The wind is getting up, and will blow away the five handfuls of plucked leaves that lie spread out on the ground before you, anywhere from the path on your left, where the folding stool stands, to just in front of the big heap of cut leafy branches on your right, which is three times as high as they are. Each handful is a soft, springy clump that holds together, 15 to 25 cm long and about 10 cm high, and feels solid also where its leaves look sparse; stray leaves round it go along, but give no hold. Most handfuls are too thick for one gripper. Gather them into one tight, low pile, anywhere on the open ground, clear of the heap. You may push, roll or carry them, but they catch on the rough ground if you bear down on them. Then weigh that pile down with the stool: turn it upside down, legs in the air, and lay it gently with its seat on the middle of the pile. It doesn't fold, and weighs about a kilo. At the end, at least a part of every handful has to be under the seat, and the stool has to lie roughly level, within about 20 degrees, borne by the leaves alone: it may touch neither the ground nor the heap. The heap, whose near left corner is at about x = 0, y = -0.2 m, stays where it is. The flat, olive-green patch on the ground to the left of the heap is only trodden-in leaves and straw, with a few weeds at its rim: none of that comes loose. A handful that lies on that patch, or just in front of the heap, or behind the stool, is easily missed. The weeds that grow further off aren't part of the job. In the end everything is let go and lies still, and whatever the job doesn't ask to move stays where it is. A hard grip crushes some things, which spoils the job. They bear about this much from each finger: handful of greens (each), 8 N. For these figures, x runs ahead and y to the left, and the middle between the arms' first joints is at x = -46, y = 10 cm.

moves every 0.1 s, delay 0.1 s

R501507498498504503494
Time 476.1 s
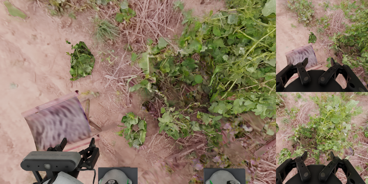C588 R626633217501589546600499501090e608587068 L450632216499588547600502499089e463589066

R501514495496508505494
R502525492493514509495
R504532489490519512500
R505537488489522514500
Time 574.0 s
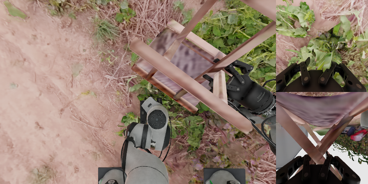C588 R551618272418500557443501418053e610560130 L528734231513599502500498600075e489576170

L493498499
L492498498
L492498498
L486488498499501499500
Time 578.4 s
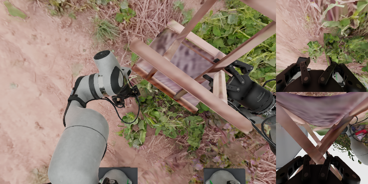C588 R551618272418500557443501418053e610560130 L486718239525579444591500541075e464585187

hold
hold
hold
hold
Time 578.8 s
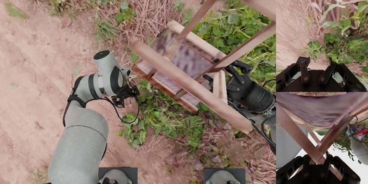C588 R551618272418500557443501418053e610560130 L486718239525579444591501542075e464585187

hold
L495500493501494501500
L489501486501489501500
L482502475503482502500
L479501467505476502500
L478497460506471502500
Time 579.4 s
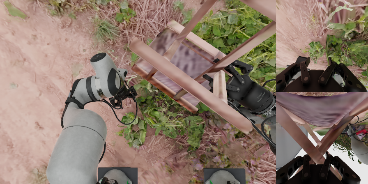C588 R551618272418500557443501418053e610560130 L482721237527579445587505549075e463584186

L478493456507469503500
L479492455507469503500
L481493454508469504500
L483496455508469504500
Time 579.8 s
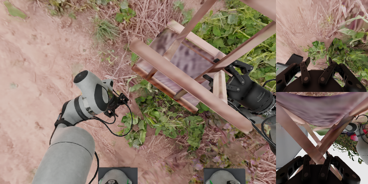C588 R551618272418500557443501418053e610560130 L473723227536583457570506571075e460577178

L484499455508469504500
L484502455506469504500
L484505454504469503500
L485508454503468503500
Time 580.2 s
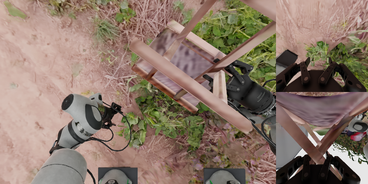C588 R551618272418500557443501418053e610560130 L468725216543586472548505588075e458571169

L486511455503468503500
L487514456503469503500
L487515457503470503500
L488516460503471503500
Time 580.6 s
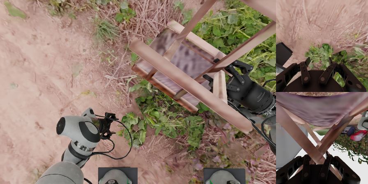C588 R551618272418500557443501418053e610560130 L464731205547587485518506598075e456569165

L488517462503471503500
L490523464502476503500
L491530465501482503500
L494540469500489503500
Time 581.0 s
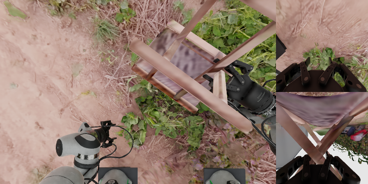C588 R551618272418500557443501418053e610560130 L462736197549587501491504600075e454570166

L497548474499493503500
L498543480498496503500
L499541485498497503500
L499538489499497503500
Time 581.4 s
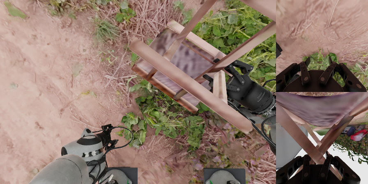C588 R551618272418500557443501418053e610560130 L462747192548587505484504599075e452576176

L500533490499498503500
L502530488
L504522488
L505516488
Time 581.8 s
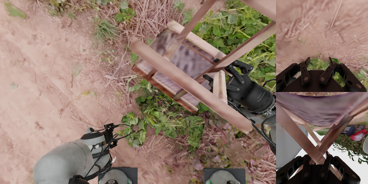C588 R551618272418500557443501418053e610560130 L464756192548588505483504598075e450584185

L508508488
L511503489
L515500488
L517499487500499503500
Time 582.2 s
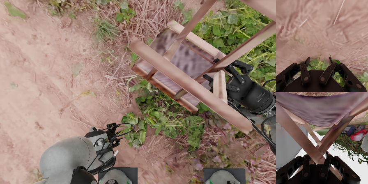C588 R551618272418500557443501418053e610560130 L467759192549587505482504598075e450588189

L519499486499500503500
L520499483499500503500
L520499482498500503500
L521498481498500504500
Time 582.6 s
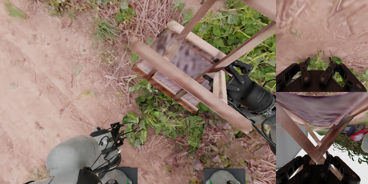C588 R551618272418500557443501418053e610560130 L474759193549587507481503598075e453588189

L521498481498500504500
L521497481498499504500
L520497480498499503500
L519496480498499503500
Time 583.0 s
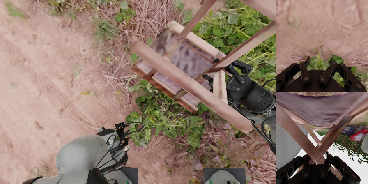C588 R551618272418500557443501418053e610560130 L481759193548587507480503598075e457588190

L512497480499499503500
L510496481499499503500
L509496481499499503500
L510496482498499503500
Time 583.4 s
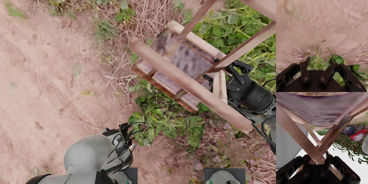C588 R551618272418500557443501418053e610560130 L486759192548587507479503598075e460588190

L507496482498500503500
L506496482498500503500
L505497482498499503500
L506497483498499503500
